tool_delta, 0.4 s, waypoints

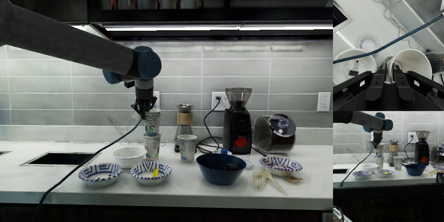R -99 106 846, -6 86 51, 72 -32 62, 11. Camera 319, 0 10 99, 100 0 0

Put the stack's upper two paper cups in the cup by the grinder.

R513511470503500501501
